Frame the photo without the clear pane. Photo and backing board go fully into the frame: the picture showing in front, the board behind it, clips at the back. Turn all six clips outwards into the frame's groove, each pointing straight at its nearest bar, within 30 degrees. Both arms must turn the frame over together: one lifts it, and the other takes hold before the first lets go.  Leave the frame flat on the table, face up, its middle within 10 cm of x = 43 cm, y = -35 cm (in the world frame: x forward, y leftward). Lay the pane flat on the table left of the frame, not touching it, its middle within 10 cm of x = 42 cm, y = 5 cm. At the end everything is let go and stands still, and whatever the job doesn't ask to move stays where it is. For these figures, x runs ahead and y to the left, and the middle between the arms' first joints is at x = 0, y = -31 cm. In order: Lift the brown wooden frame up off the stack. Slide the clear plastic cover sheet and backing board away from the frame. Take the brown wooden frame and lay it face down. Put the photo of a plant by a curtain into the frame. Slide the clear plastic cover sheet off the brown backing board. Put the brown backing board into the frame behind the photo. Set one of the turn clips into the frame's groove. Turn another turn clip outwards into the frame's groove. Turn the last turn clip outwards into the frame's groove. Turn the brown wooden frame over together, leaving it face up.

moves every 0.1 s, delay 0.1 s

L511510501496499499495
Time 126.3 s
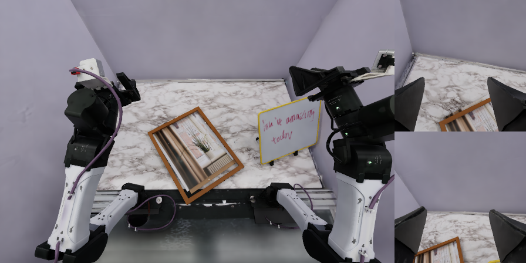C560 R573578344473475593589531534087 L439602354489497599598483510087

L522521502493498498495
L531531503490496497500
L519528504491494497500
L513530504490490497495
L513529503490489497495
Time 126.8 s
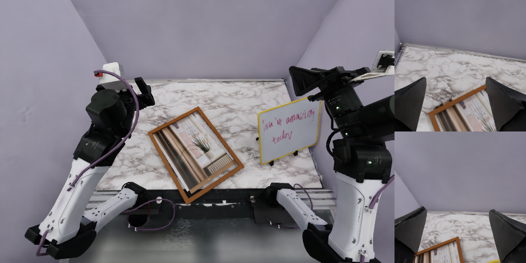C560 R573578344473475593589531534087 L450610354492507599598483509082

L521532502489489496500
L518527502491491497500
L514527502491490497495
L514524501492490496495
L522527501491490495500
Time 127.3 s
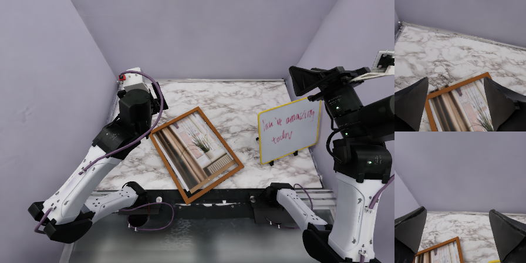C560 R573578344473475593589531534087 L460621355487519597597483516076

L518520501493492496500
L517518501493491495495
L517515500494491495495
L524517500493491494500
L519515500494492496500
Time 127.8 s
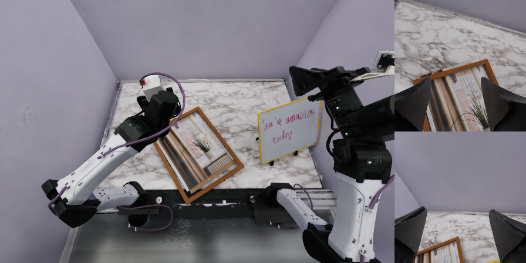C560 R573578344473475593589531534087 L472633356483533593596483524069

L518519500493492496495
L517519500493491496495
L524520501493491495500
L519516501494492497500
L518519500493492497495
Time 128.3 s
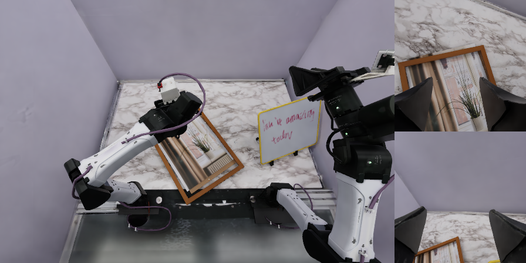C560 R573578344473475593589531534087 L481643357480544587594483530065

L519518500493492497495
L525520500492492496500
L521518499493494497500
L522522498492495497495
L523522498491495496495
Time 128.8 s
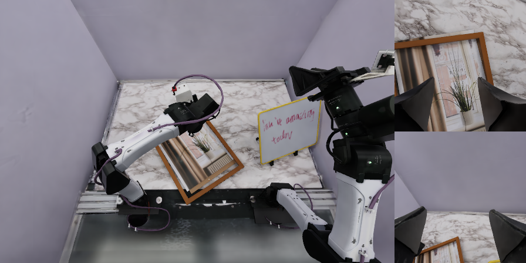C560 R573578344473475593589531534087 L491654358474554580591485539059

L530523500490494495500
L524520499492495496500
L524523497491495497495
L523523496490495497495
L530524498489495496500
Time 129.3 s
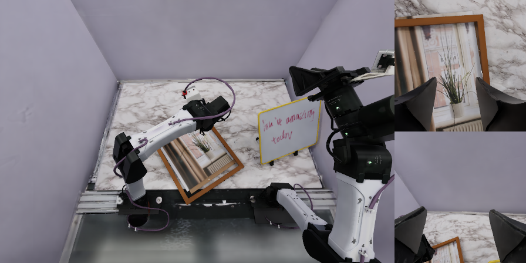C560 R573578344473475593589531534087 L501662359473563573588486545053

L524521497491496498500
L522525496490496498495
L522524496491496498495
L528526498490496497500
L522522497492497499500
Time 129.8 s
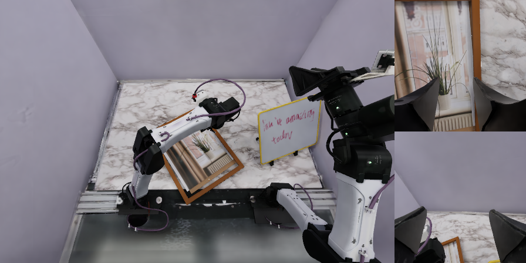C560 R573578344473476593589531534087 L511672361473572564586487550047

L520527496493497500500
L518528496494497500500
L521529499495497499500
L518525500496498500500
L515523500497499500500
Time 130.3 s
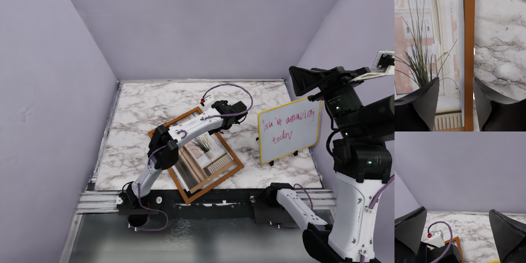C560 R573578344473476593589531534087 L521686361472577557584490553047

L512518500
L512515501
L512513502
L512512502
L510509502
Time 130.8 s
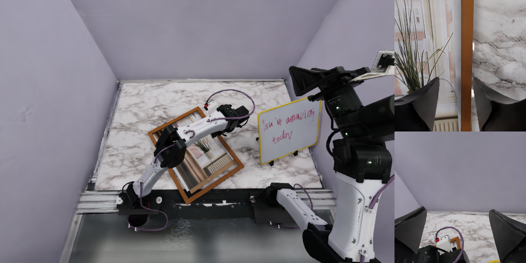C560 R573578344473476593589531534087 L524693362472578555584492554047

L509506502
L509505502
L508505501
L509506501
L507504500
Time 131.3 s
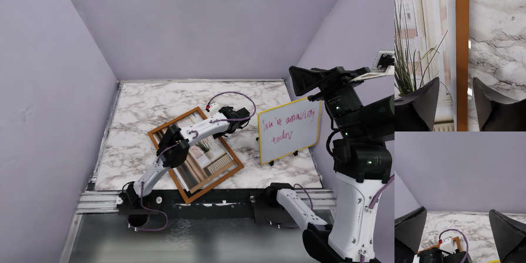C560 R573578344473476593589531534087 L526696362472578556584492554047

L505502500
L504499500
L503497500
L503497500
L503497500
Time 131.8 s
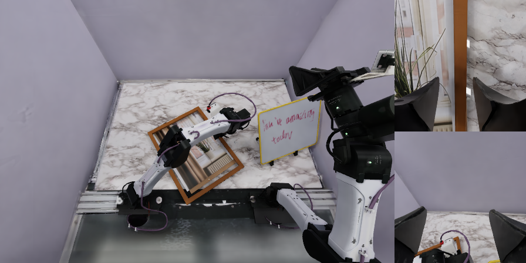C560 R573578344473476593589531534087 L527697362473578556584491554047

L502498500
L499500498
L496501498
L496501499
L497501500
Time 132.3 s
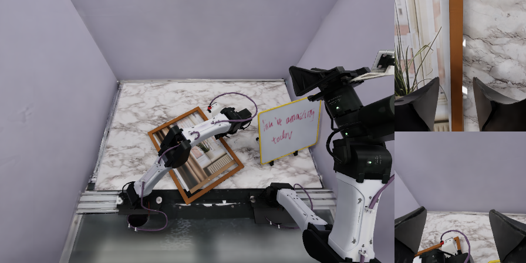C560 R573578344473476593589531534087 L528697362473578556584490554047

L498500500
L498500501
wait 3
L501509502
L503516502
L504521502
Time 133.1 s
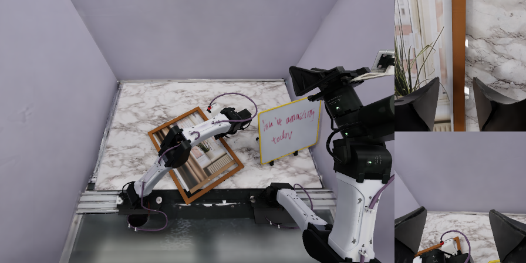C560 R573578344473476593589531534087 L528697362473578556584490554047

L503525501501500501500
L503525501
L503521501
L504517501
L502515501
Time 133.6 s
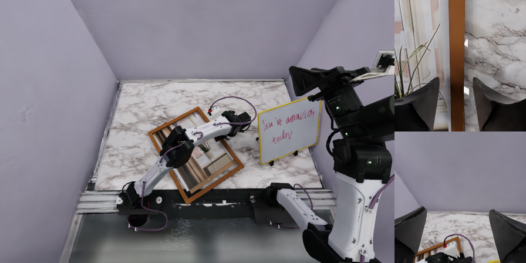C560 R573578344473476593589531534087 L529703362473579556584491554047

L501515501
L500515501
L499516500
L499514500
L499511500
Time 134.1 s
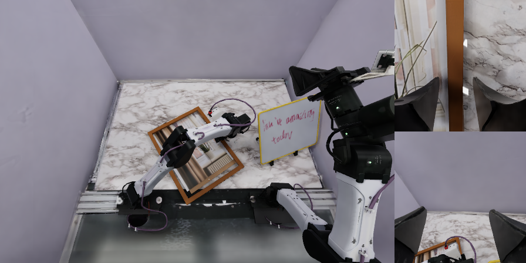C560 R573578344473476593589531534087 L530707362473579556584491554047

L500508501
L499507500
L499507500
L499507500
L499506500
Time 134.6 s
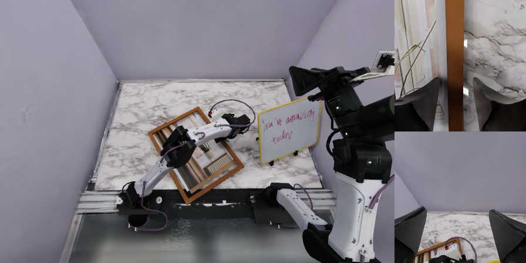C560 R573578344473476593589531534087 L530708363473578556584490554047

L499504500
hold
hold
hold
hold
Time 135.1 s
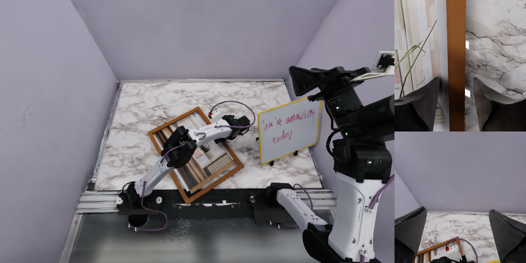C560 R573578344473476593589531534087 L530709362472578557584491554047

L500501500
L500503500
L500503500
L500503500
L500503500
L500503500
L500503500
L500503500
L500502500
L500502500
L500502500
L500502499
L501502499
L501502499
L501502499
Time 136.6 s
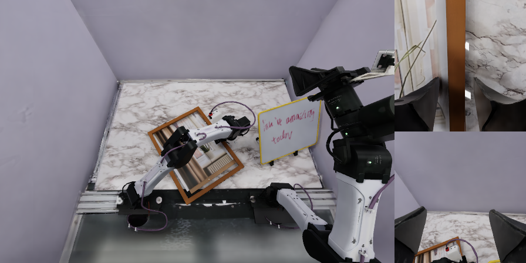C560 R573578344473476593589531534087 L530710362472577557584491553047

L501502499
L501497499
L501491498
L501493498
L501495498
L501495499499500500460
L501494499499500500460
L503494500500500499464
L502494499500500499480
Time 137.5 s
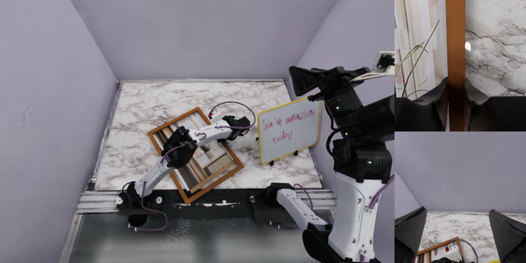C560 R573578344473476593589531534087 L529710362471577557584491554020

L502493500500500499480
L502494500500500499480
L501494500
L502494500
L502494500
L501494500
L500496500
L499498500
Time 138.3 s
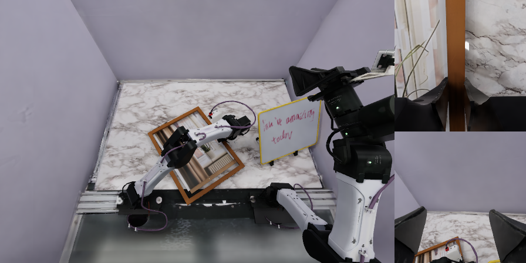C560 R573578344473476593589531534087 L530709362472577557584491554020

L499498500
L500498499
L500498499
L500498500
L499498500
L500498501
hold
L500498500
L500498500
L498483499501500498490
L496469497503500496490
L495461496504500495490
L492449494505500492490
L490443493507500490490
L489450493506500492490
